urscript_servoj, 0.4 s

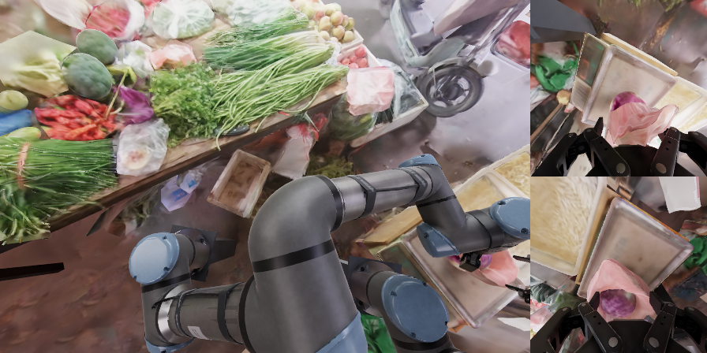R joints -154 -102 -124 -61 106 44, 112 -680 29, 13 36 -92, -94 35 0, 88. L joints -155 -139 -68 -44 72 -137, 158 -550 51, -15 -40 -91, 93 -36 0, 87. Camera 89 5 766, 27 11 -96, 16 -98 -6
servoj([-2.6928, -1.7749, -2.1601, -1.0563, 1.8507, 0.7613]) # right
rq_move(0) # right
servoj([-2.7068, -2.4343, -1.1927, -0.7684, 1.2623, -2.3979]) # left
rq_move(2) # left

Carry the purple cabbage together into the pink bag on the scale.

servoj([-2.7043, -1.7478, -2.1218, -1.1217, 1.8450, 0.7500]) # right
servoj([-2.6923, -2.3752, -1.2199, -0.8078, 1.2592, -2.3850]) # left
rq_move(0) # left
